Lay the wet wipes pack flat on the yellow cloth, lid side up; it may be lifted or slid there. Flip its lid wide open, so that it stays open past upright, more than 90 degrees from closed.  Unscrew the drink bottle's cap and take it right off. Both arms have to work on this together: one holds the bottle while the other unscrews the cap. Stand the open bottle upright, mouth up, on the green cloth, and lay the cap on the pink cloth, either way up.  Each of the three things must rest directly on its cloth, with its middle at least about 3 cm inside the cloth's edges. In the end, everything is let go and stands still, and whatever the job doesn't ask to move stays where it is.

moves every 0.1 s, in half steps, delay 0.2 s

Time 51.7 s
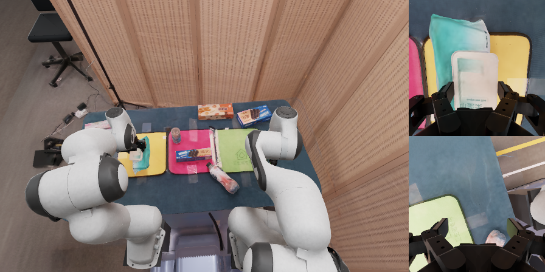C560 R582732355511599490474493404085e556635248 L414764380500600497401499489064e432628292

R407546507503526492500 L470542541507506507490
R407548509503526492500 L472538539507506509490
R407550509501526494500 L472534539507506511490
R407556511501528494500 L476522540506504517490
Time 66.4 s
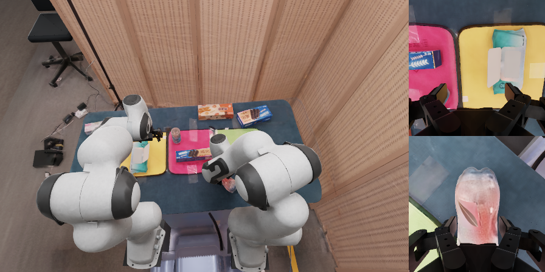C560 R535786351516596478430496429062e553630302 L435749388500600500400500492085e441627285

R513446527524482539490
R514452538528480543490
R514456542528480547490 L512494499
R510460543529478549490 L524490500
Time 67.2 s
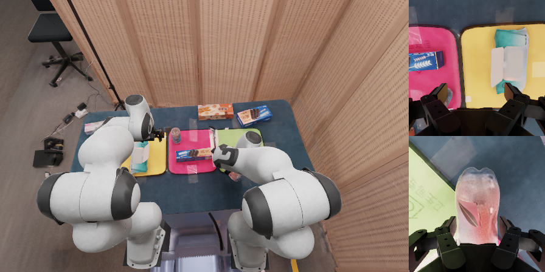C560 R541772363479598500442488419061e557627284 L438749388500600501400500494081e441627284

R481468534521484532490 L585454496496492498493
R478466536521484536490 L593450495496492498495
R475470530515486532490 L579456494496492496500
R477472532515486532490 L581456494494492495493
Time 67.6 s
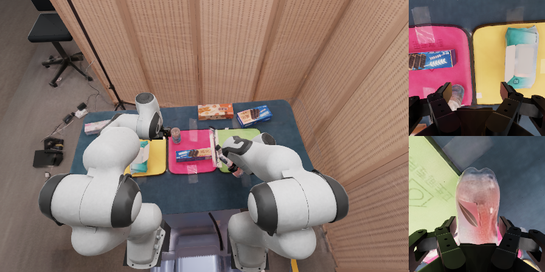C560 R544770367467594508448488415061e561627284 L449745389499600502400499495072e442627282

R474474536517484534490 L583456492494492495493
R474476540518484538490 L593452493494492497500
R474480536515486532490 L581458494494494497500
R476486538517486532490 L585458494494494497493
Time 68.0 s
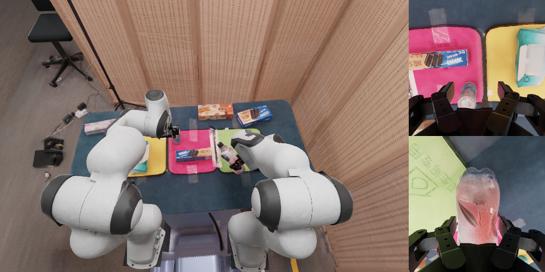C560 R545768370455588512453488412061e563627285 L459740389499600503400499495065e443628280

R476488540519484534490 L587456494494492495493
R478488542520484538490 L595454493494492495495
R480490540517486532490 L581460494492492495500
R484490545519488532490 L585462492492494497495
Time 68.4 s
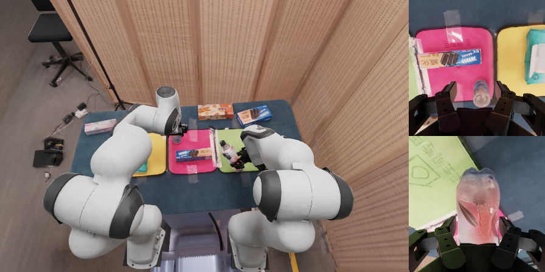C560 R545767372444581514459487410061e564628290 L470735390498600503400499495058e444628280

R483488547521488534490 L589466495492494497495
R483486551522486538490 L601466496492492495500
R486486545521490532490 L585474496490492495500
R489488549523490532490 L589480497490494495500
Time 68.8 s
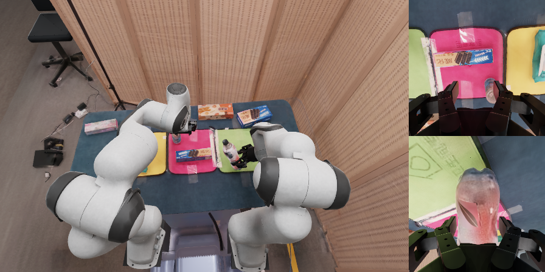C560 R545768375433573515465487407061e565629297 L481730389498600504400499495053e445628280

R487488551525488533490 L593484497490494497500
R487486555527488537490 L605484498490494497500
R487486549523490530490 L587488498490494497500
R489488551523492532490 L588492501490494499500
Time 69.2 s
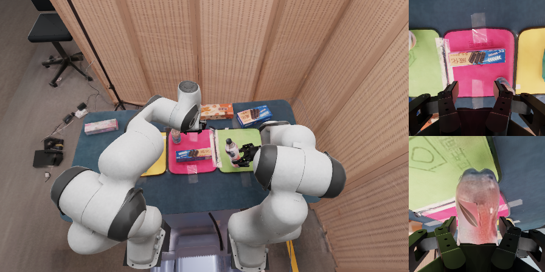C560 R546769378424563516470488405061e566631306 L493727389499600504400500494053e446628282

R489486553525490533490 L588496503490494501500
R488484557527490537490 L598498503492494501500
R491486553525492531490 L584498502492494501500
R493494552523494528490 L588498503492496501500
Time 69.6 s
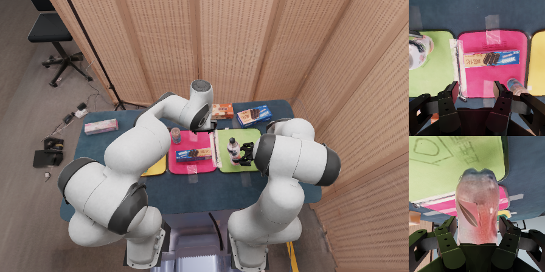C560 R547769381416552516476490404061e568635316 L505726389501600504400501494053e447628287

R491500551524494526490 L590498503492496501500
R489504553523494528490 L600498504492494501500
R487500549522496524490 L584496502492494501500
R487500547520496520490 L588498503490494501500
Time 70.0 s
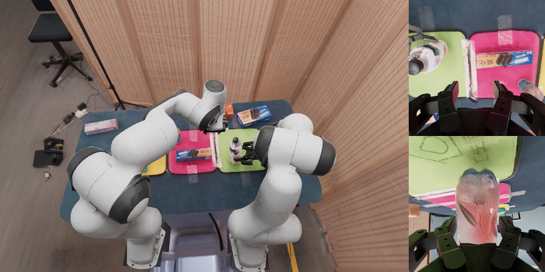C560 R548771383411543515480492402061e570640325 L517726389500600504400501494053e448629294

R486498543518498518490 L590498505490494501500
R484494543519498516490 L596498505492494501500
R482490540519500514490 L584498504492494501500
R482484538519500512490 L576498503492494501500
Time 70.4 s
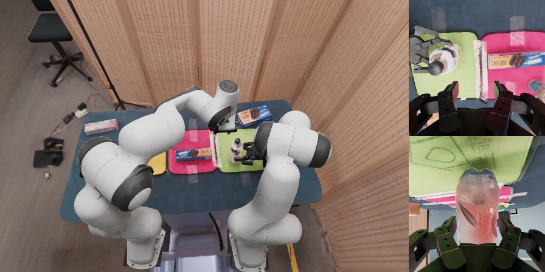C560 R549775385408538514482493402061e572645332 L528727389500600504400501494053e450631302

R482480536517500512490 L566496504492494501500
R482478536517502510490 L558494504492494501500
R483478534515502510490 L552494503492494501500
R483478534515502510490 L544494502492494501500
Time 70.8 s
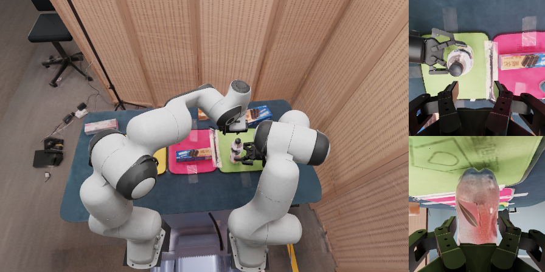C560 R549776386408536514483494402061e572647334 L539727389501600503400501494053e452633309

R483478532515502510490 L534494501494494501500
R485480527513500507490 L530494501494494501500
R490486517510500505490 L526492501494494501500
R495490508506500503490 L526492501494494503500
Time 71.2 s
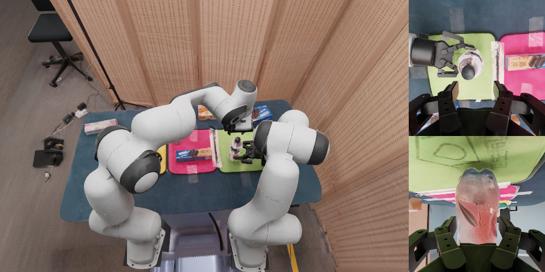C560 R547775388407533516482497402061e572647335 L544727390501600503400501494053e454635313

R500494502 L526492501494494503500
L524492500494494503500
L518492500494494501500
L512494501494494501500
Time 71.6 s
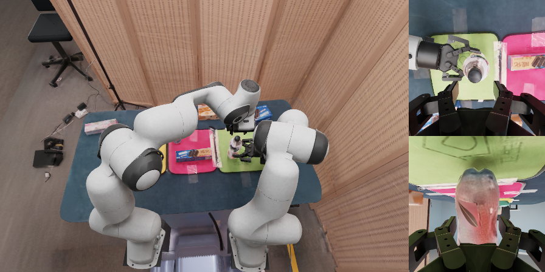C560 R547773390406531517482501402061e572648335 L547727390501600503400501494053e455636315

L506492501496494502500
L506492501496494504500
L504492500496494504500
L506492501496496502500
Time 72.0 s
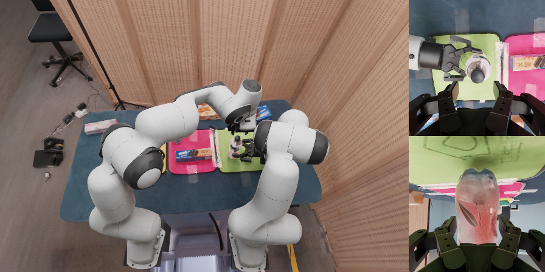C560 R547773390406531517482501402061e572648335 L548727390501600502400501494053e455637316

L506496501
hold
hold
hold
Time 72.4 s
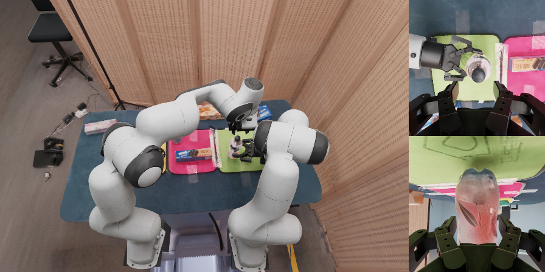C560 R547773390406531517482501402061e572648335 L549726390500600501400500492053e456637318

hold
hold
hold
hold
hold
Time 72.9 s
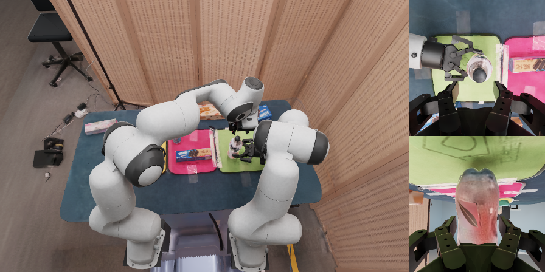C560 R547773390406531517482501402061e572648335 L549727390500600500400500492053e456638318

hold
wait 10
L494512497
L492526497
L492544497
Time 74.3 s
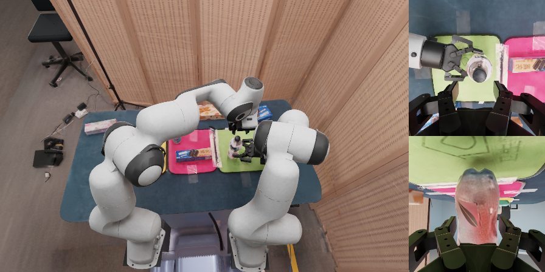C560 R547773390406531517482501402061e572647335 L549727390500600500400500492053e456638318

L492560499
L498562502
L502560504
L507550507
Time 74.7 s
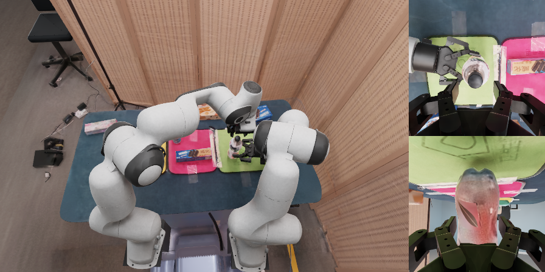C560 R547773390406531517482501402061e572647335 L547732388498600499400498492053e455638319

L511542509
L513530511
L515522511500496496500
L515514511500496496500
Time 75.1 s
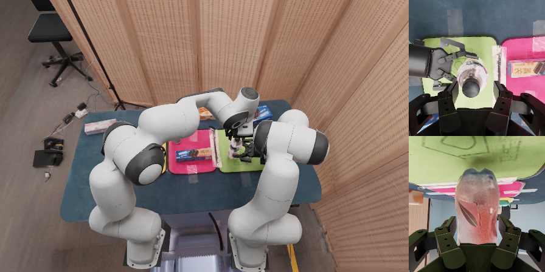C560 R547773390406531517482501402061e572647335 L546738388498600500400498493053e455638319

L517512512502496496500
L517510512502496496460
L517510512500496496460
L515510508500496496460
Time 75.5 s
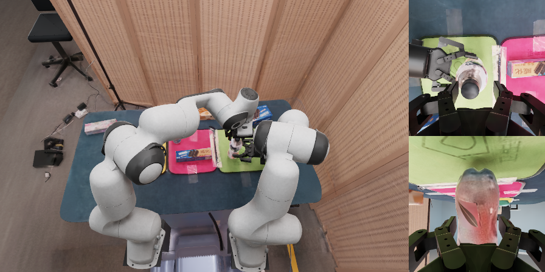C560 R547773390407531517482501402061e572647335 L546739388498600499400498494053e455638320

L512508505500498496461
L506506505500498498470
L504502504498500500474
R498496500 L504502502498500500474
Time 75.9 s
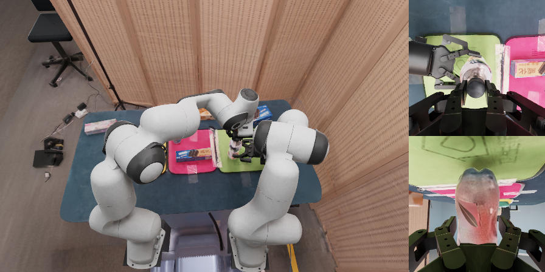C560 R547774390407532517482500402061e572647335 L547740389500600501400500492027e456639320

R498496500 L504502502498500500474
R496496500
R496496500
R496496500
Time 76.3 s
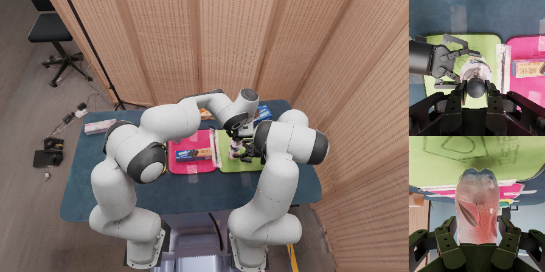C560 R547774390407532517482500402061e572647335 L548740389500600501400500492027e456639321

R496496500
R496496500
R496496500
R496496500
R496496500
R496496500 L500502502498454500490
R496496500 L500502502498406500490
R496496500 L500502500498370500490
R496496498 L498502500498352498490
R496494498 L496496500498376498490
R496494498 L494488499498402498490
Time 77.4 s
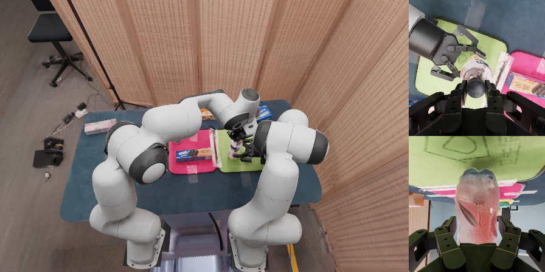C560 R547774390407532517482500402061e572648335 L548740389499600501413500450027e457639320

R496494498 L494488499498394498490
R496494498 L496490500498374498490
R498494498 L496490498498356498490
R498496498 L496490498498346498490
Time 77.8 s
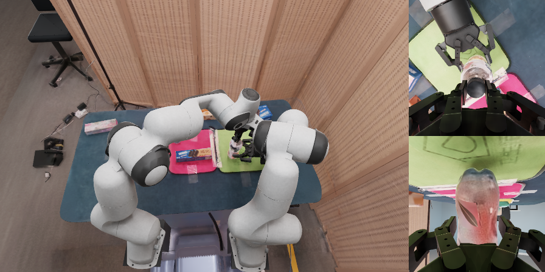C560 R547774390407532517482500402061e572648335 L548740389499600501448500415027e459639319

R498496498 L494494497498342498490
R498496498 L494496497498340498490
R498496498 L492490497496386498490
R498496498 L492480497496432498490
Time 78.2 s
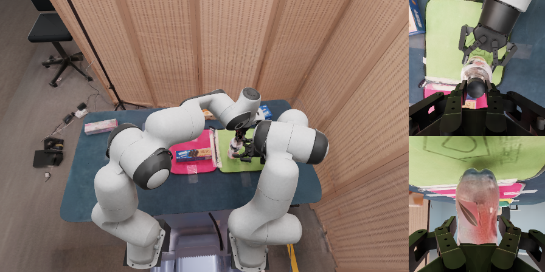C560 R547774390407532517482500402061e572648335 L548739389499600501529502404027e460638317

R500496498 L494462497496468498490
R500496498 L494444497496484498490
R502498496 L494436497498492498490
R504504496 L494430497
